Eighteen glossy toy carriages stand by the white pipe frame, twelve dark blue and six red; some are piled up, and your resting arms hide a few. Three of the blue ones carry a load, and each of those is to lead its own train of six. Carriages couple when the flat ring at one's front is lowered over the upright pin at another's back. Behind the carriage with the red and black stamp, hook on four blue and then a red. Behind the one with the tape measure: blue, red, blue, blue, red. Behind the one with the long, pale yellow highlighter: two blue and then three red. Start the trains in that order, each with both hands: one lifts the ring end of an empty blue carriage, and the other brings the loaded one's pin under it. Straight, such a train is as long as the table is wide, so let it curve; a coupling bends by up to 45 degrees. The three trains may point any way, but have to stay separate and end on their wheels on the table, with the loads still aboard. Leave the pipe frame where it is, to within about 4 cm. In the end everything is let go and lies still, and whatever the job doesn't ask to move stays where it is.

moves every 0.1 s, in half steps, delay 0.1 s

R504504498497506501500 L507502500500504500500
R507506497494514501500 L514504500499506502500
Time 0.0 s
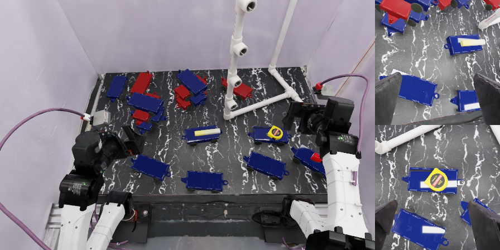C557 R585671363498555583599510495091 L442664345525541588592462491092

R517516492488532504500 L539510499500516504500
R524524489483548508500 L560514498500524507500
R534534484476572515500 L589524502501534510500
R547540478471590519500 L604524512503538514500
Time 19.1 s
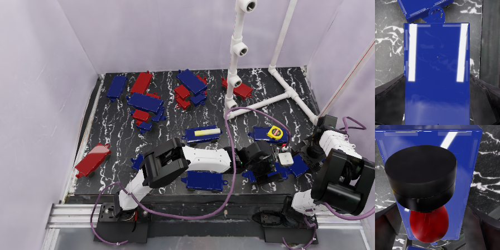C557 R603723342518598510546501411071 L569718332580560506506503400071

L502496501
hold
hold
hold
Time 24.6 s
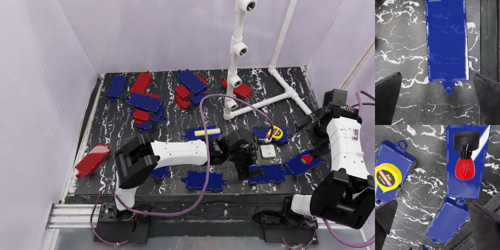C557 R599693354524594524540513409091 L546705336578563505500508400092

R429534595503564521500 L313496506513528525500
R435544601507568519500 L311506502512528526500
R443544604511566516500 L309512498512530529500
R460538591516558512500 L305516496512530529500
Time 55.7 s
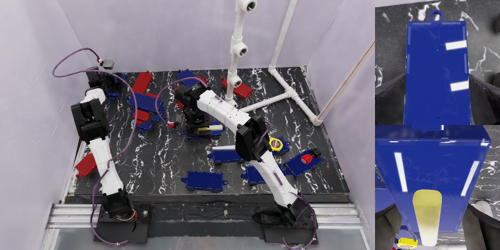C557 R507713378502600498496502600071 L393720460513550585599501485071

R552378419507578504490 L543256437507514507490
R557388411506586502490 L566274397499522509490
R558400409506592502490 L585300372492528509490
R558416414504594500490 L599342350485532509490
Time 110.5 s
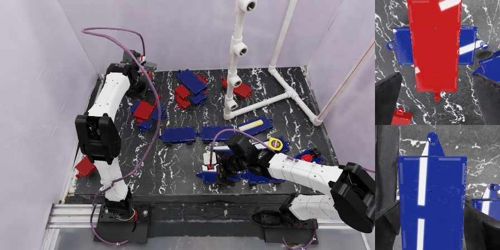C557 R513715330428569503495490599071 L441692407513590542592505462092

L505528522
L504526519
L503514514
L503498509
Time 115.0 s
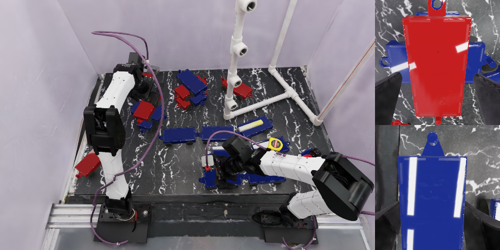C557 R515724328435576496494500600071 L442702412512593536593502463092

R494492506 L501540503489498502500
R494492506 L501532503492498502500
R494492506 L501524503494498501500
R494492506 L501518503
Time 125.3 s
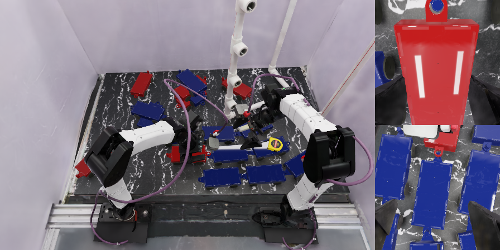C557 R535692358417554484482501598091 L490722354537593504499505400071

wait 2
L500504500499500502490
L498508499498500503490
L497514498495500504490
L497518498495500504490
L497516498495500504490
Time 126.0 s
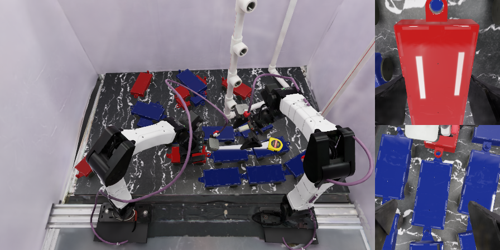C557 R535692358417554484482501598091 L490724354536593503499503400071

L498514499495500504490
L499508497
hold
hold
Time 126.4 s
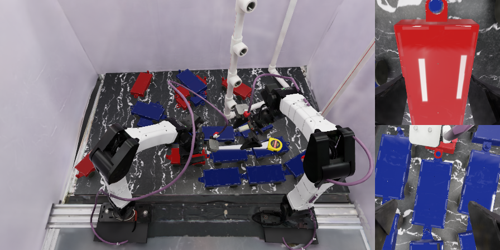C557 R535692358417554484482501598091 L489726354534594501499501400071

hold
hold
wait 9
L502498501500500500523
L502498501502500501523
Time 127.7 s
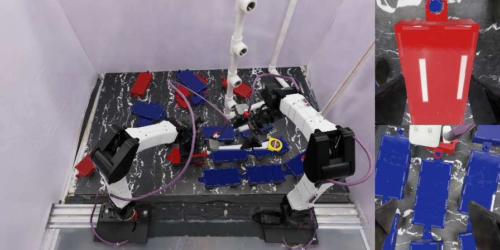C557 R535692358417554484482501598091 L489726354534594500499501400071

L499498502502500501520
L498502499
L496502500
L497502498
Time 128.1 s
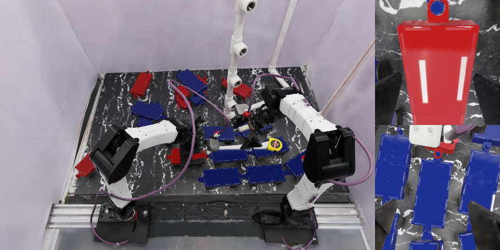C557 R535692358417554484482501598091 L490725354535594501499501400092

L496502500
L496502500
L496502500
L496502500
L496502500
L496502500
L497502501
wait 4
L500488500502500497500
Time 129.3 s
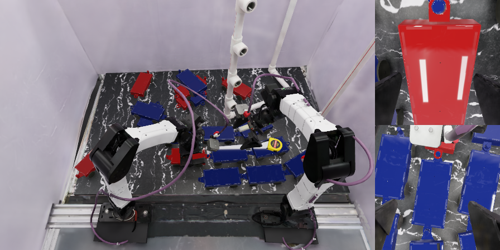C557 R535692358417554484482501598091 L489725354534594501499501400092

L502476501504500493500
L506452506510500488500
L509428508516500482500
L508416510515496484500
L503420509511492486500
L484436521503472495500
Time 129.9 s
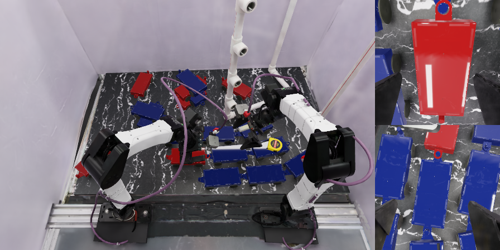C557 R535692358417554484482501598091 L490717355540591507499508400092

L473444535498454499500
L455448559497426501500
L443452570494404501500
L433454578493390500500
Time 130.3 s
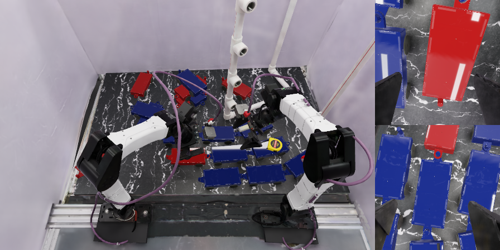C557 R535692358417554484482501598091 L485712359536592513520506402092

L428458579491382499500
L426462581489378498500
L426470578487376499500
L424478577485374497500
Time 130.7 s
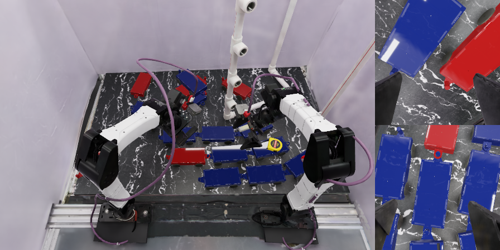C557 R535692358417554484482501598091 L474706371525593527568503427092

L425478576486374496500
L424476575488374492500
L424474575489374491500
L424474575490374489500
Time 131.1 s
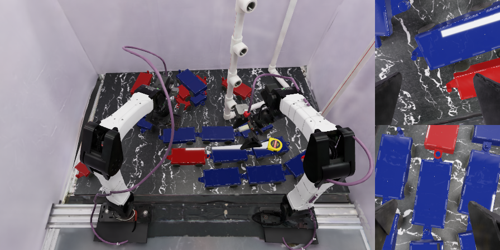C557 R535692358417554484482501598091 L463703383509595530597498477092

L422476573491372487500
L423478572494374487500
L422478569496374488500
L427478565498382489500
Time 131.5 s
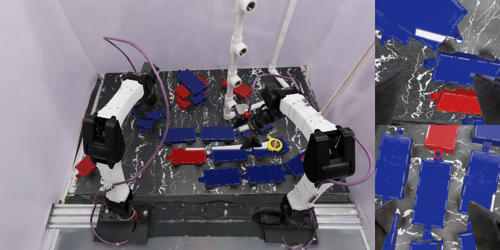C557 R535692358417554484482501598091 L452700394498596527593492535092

L431480563499388490500
L440486552501402491500
L446490544500414493500
L457500534500430496500
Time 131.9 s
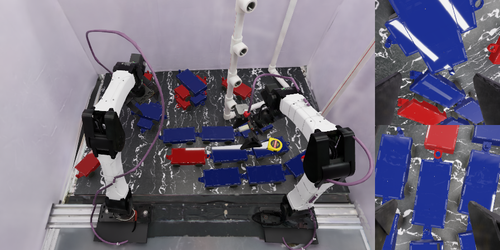C557 R535692358417554484482501598091 L443698404491597524564487576092

L464506529502444497500
L475524517497462501500
L482536512494474501500
L486538510492484505500
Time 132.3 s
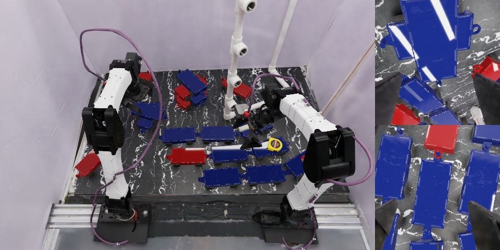C557 R535692358417554484482501598091 L439699407489597520543487589092

L487536509492490505500
L486522507497492505500
L486508507500494504500
L486500507502494504500
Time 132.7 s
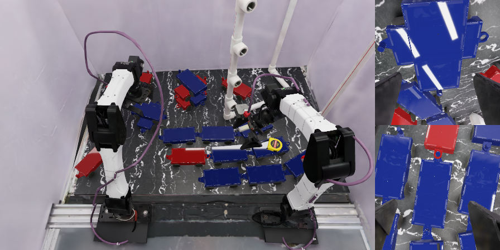C557 R535692358417554484482501598091 L439705408488598515540491591092

L486500507502494504500
L487498506502494504500
L488498507502496504500
L488500507502496504500
L491498506
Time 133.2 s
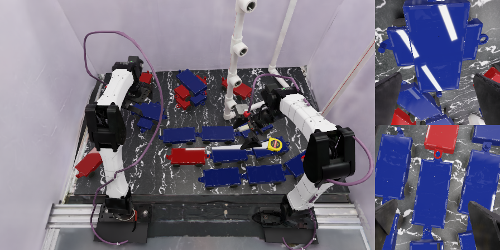C557 R535692358417554484482501598091 L438705408487598515539491592092

L497498505
L500498504
L501498506
L502498504
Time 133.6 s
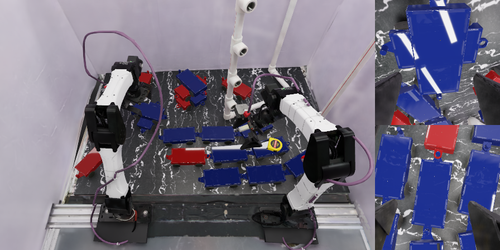C557 R535692358417554484482501598091 L437705408486598515538491592092

hold
hold
hold
L503512507497500501500
L505520510494500501500
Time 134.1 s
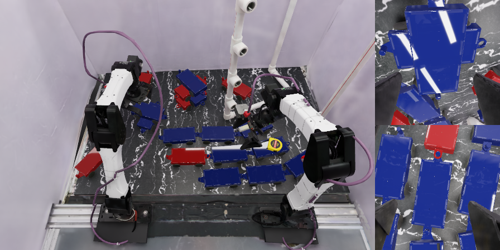C557 R535692358417554484482501598091 L437705409486598516538491592092

L505534510490500501500
L503544502487498501500
L500548493484498502500
L500544488484500502500
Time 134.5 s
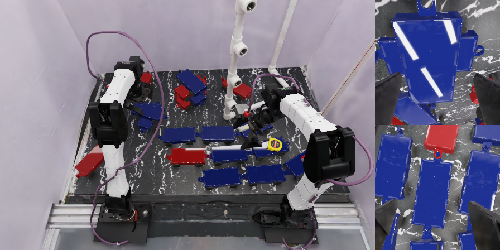C557 R535692358417554484482501598091 L437710412485598513537494593092

L501536487487500501500
L501530487487500501500
L501518487490500501500
L500514488493500500500
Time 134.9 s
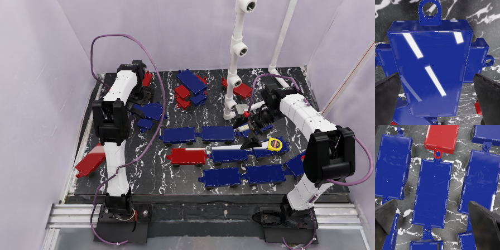C557 R535692358417554484482501598091 L437716411485599508537498593092

L500506488
L502502489
L503502488
L501502487
L500502488
L499502490
L501502491
L501502491
L500502493
L500500493
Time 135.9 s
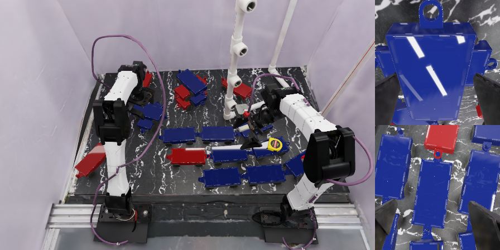C557 R535692358417554484482501598091 L437717411485599506537500593092

hold
hold
hold
L501496503
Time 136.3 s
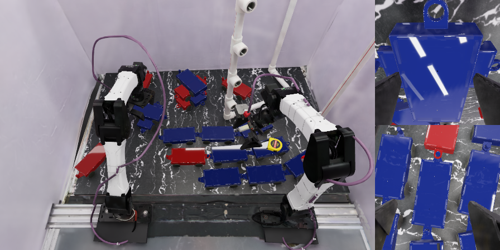C557 R535692358417554484482501598091 L437718410484599505537501593092

L502496501
L501496503
L501496503
L501496503
L502496501
L502496501
L501496503
L499496502
L499496502
hold
L502496501
L502496501500500500467
L500496500500500500467
L500496500500500500475
L499496502502500501489
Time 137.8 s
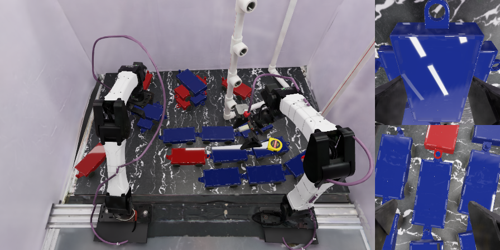C557 R535692358417554484482501598091 L437718410484599505537501593071

R496494502 L501482503504500500489
R491488503499502497500 L501470506508500498489
R476478508503510492500 L500446507516500498490
R464468512505516489500 L501420510521500497490
R441456522509526482500 L502412508520504499490
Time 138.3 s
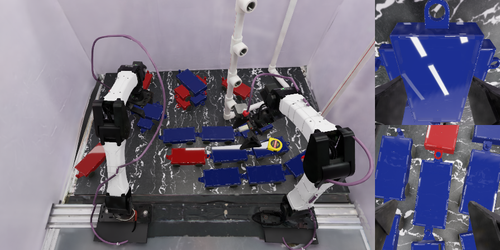C557 R533691358418555485484502599091 L437715410485599507537499593071

R428450527511534476500 L502418504517506499490
R416450541509546470500 L505440496508520498490
R410450554509556468500 L504456486502534501490
R408440591510566473500 L508470469498560503490
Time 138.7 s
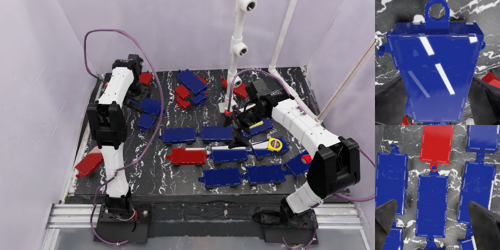C557 R522686357424564493492501600091 L437705409485598513539494592071

R408432621514574483500 L513478458498582503490
R415438662512582496500 L517484444497604505490
R421450682513584506500 L523492439497618505490
R434452698518582516500 L527500444498628506490
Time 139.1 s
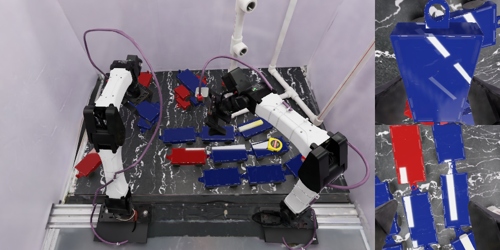C557 R507679370432572515519497598091 L437702401487598513566499575071

R440446708524578525500 L526506448500632507490
R446438710532572532500 L522508450502634508490
R451434716537568538500 L521508452505634508490
R459432704540562538500 L520506454507634507490
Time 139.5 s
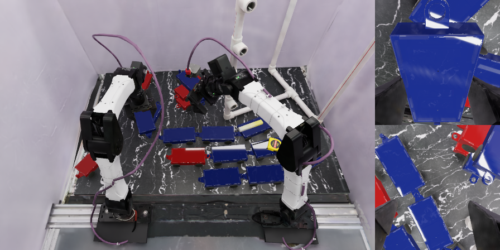C557 R498677396437566540550495587091 L439702389492599514596504526071

R468430698541558536500 L522506455510634506490
R474430674542552531500 L524508456513634506490
R477432654539546528500 L523510457514634504490
R484446621534538524500 L524510459516634505490
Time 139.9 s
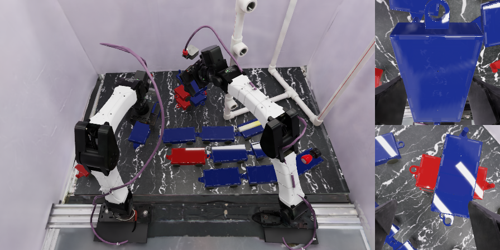C557 R492676420442553561568492572091 L441702378497599517594508467071

R490456601532532521500 L525510461517634504490
R497476572525524516500 L528512461518634502490
R499484557520520513500 L529512462517632499490
R497494548517516511500 L530518465516624498490
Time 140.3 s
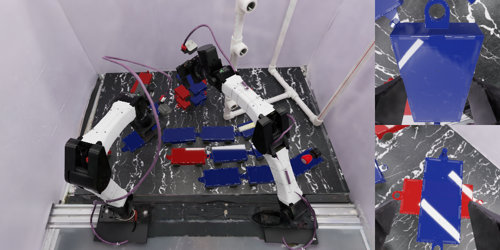C557 R490677430446546570576491565091 L442702367505598520560513421071

R498512544512514508500 L531524470515616495490
R498522539507512504500 L531540477513602494490
R500528533505510503500 L531552482512590493490
R502512530508510503500 L531562492509568494490
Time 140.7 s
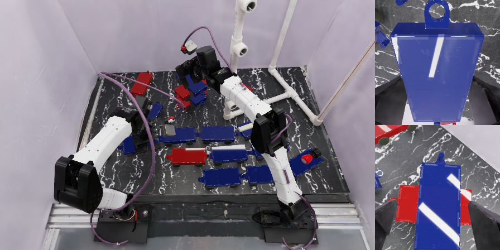C557 R489681433447545571577491563091 L442705359515597519515517402071

R503490528511510505500 L531566503510552492490
R504478527513510506500 L528566508502534494490
R503478525513510506500 L524564511494522494490
R503478525513510506500 L523552512492516495490
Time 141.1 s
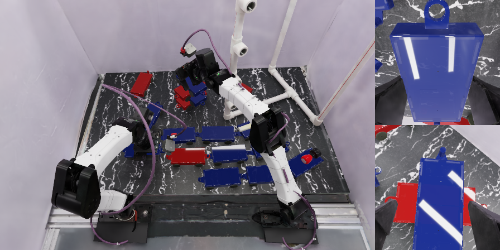C557 R489684433447547571577491563091 L443713356518597515493517402071

R504478527513510506500 L521550509489512495490
R504482524511510505500 L518538505492510495490
R501486517507506504500 L517528504494508494490
R501494513505504503500 L517522504497508493490
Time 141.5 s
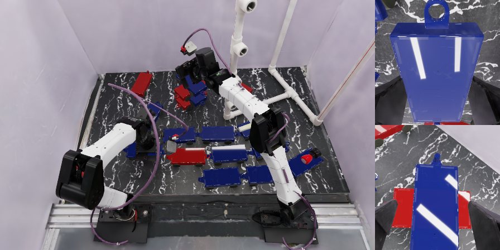C557 R490682435449543574579490560091 L444718357517598511491513401071

R500498507 L516520501497506493490
R501496503 L516520501497506493490
R498494499 L516520501497506493490
R498496496 L514518500496506495490
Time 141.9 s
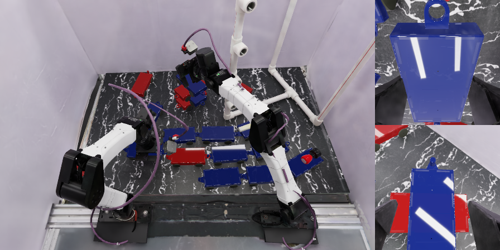C557 R490681437450541576580489559091 L444718357518598511490513401071

R498498496 L512514500498506496490
R498500496 L507506500
R498500496 L504500500
R499500497
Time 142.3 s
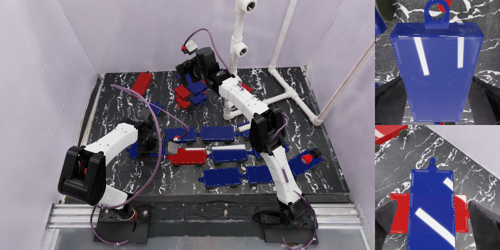C557 R490681437450541576580489559091 L446721358520598509488512401071

R499500497
hold
R498500496
R499500497
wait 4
L496502500497498501490
L496508500
L496510500494498501490
L495514497493500503490
L495512497493500503490
L496508500
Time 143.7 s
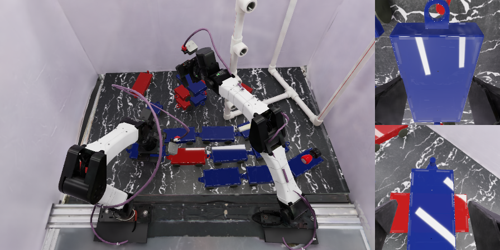C557 R490682437450541576580489559091 L446722357520598508487510401071

L496504500
L497502501
L497502501
L496502502
L497502501
hold
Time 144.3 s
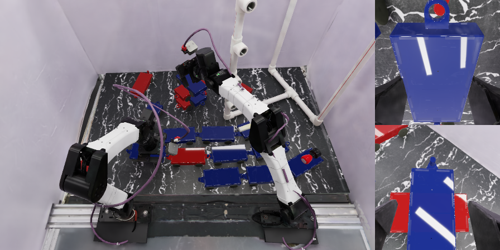C557 R490682437450542576580490559091 L446722357519598506487509401071

hold
hold
hold
L501498503
L500498504
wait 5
R500508500498500499500 L498504499497500501490
R501518503497498498500 L498510496494500501490
R501536503493498496500 L497514493492500502490
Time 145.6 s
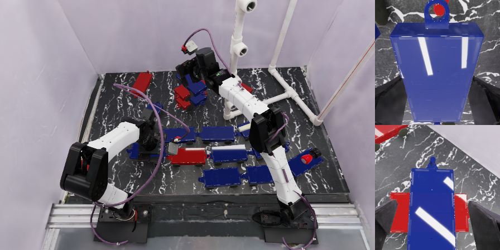C557 R490682437450542576580490559091 L446723357519598506487508401071

R501550506492498495500 L495518492491500503490
R500564507490498494500 L497516493491500503490
R499576509490498494500 L498516496493500503490
R497578508488498492500 L498510499
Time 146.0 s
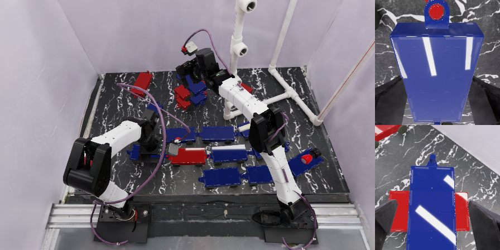C557 R490684437450543575580490559091 L445725356517598501486504401071

R497572505490498494500 L500506500
R497558505492498495500
R498546503493498496500
R498538503495498497500
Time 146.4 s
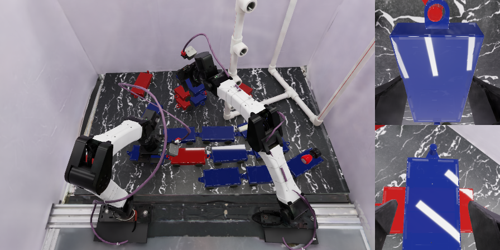C557 R490690437451547574580490559091 L445726356517599500486502401071

R498534503
R498532503
R498532503
R498532503
R498530503
